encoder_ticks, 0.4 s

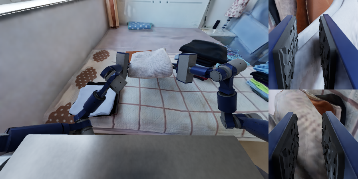R joints -55 62 78 -126 27 87 109, 641 -272 188, 88 17 -45, -44 -11 -89, 16. L joints -117 -115 144 -100 32 87 -122, 644 36 183, 86 -22 -46, 44 -14 89, 15. Torso joints 139. Base. Camera 116 0 539, 65 -1 -76, 0 -100 2
1417,2753,2936,610,2350,3040,3285,16,711,740,3690,907,2411,3036,656,15,139,0,0,2048

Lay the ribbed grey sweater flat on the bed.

1394,2736,2948,558,2356,3064,3307,15,736,738,3726,883,2436,3057,647,14,139,0,0,2048
